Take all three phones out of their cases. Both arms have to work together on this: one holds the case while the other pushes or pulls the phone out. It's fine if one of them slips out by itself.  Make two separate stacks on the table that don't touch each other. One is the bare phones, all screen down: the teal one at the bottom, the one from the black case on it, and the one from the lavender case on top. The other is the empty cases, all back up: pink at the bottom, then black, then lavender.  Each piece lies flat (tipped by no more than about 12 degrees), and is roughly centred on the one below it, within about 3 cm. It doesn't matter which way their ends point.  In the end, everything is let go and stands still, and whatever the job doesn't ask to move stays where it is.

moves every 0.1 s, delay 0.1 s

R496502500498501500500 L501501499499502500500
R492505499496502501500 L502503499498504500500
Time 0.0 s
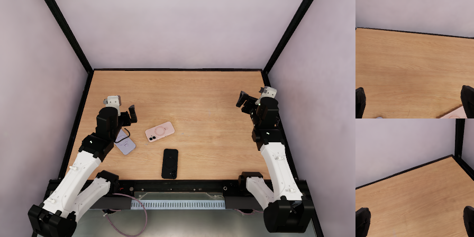C561 R583674377509533594595525482094 L441681366503542591599489502093

R480512499490505502500 L504507496496510501500
R472515498486508503500 L506510495494514501500
R467515498483512503500 L508513492492519502500
R470512497484516504500 L512515490491523503500
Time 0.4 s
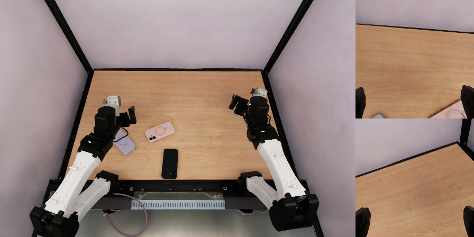C561 R572681377507547588595523480094 L441684365509547588599488496093

R483509495487517503500 L514512491492521503500
R485510494487518503500 L516511491493523503500
R483511493486519504500 L516510491493524503500
R484507495488517504500 L513505493495521503500
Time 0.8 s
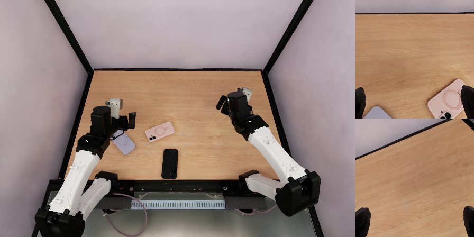C561 R563686376512560579593522470094 L443689363521554581598489482093

R478510495487516504500 L513503492495522503500
R480513493486517505500 L516501492496523504500
R482509494488515504500 L513498493497521503500
R477512493487514505500 L513501493497522504500
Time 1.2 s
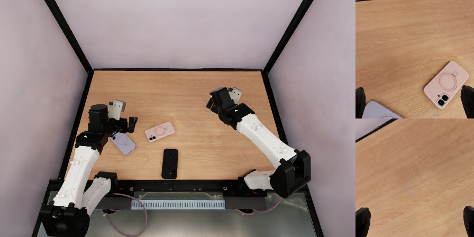C561 R553692376516572568588520457094 L445694361533562571594489467093

R476513492486515505500 L513502492497523504500
R479509493488514505500 L511500493498520504500
R473512493486513506500 L512501492497521504500
R472515490484513507500 L512501491497522505500
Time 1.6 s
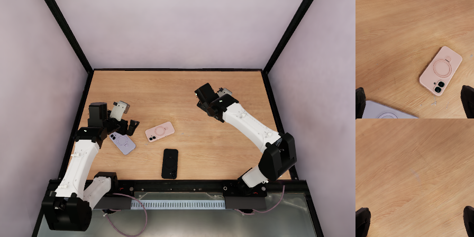C561 R544697375519581556582518446094 L447697359541568561587490452093

R475511491486511507500 L510500493498520504500
R470515490485511508500 L510502492497521504500
R469517488484512508500 L510503490497522505500
R472512490486510507500 L509501492498520504500
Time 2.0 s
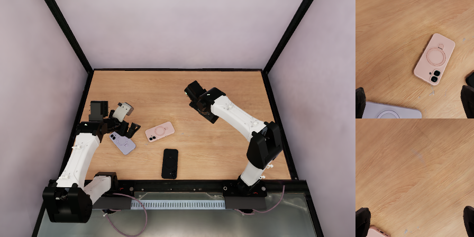C561 R535702375517589542576515437094 L449700357547573550579491439093

R469514490485511508500 L510503491498521504500
R469516487483511509500 L510504490498522505500
R472512489486510508500 L510502491498520504500
R468515488485510509500 L510503491498521504500
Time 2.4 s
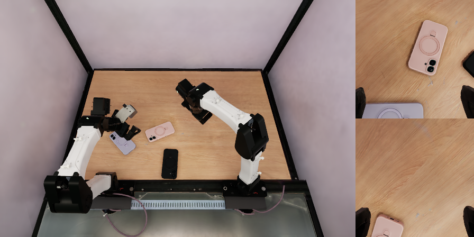C561 R524708375512595529569513429094 L450704355549578538568492427093

R466516487484510509500 L511503490498522505500
R470512489486509509500 L512502490498520504500
R467514489485510510500 L512503489498521505500
R466515487484511511500 L510505489499522506500
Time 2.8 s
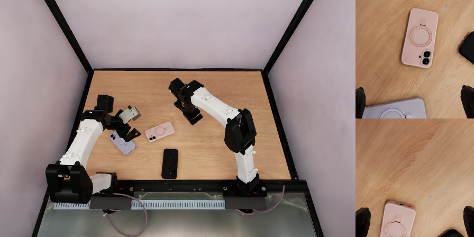C561 R513714373503599514561510422094 L452707353550583526554493416093

R469511489486510509500 L508504491499519505500
R465514489485510510500 L507506491499520507500
R464515487484510511500 L507507491499521508500
R468512488486509510500 L506505492499519507500
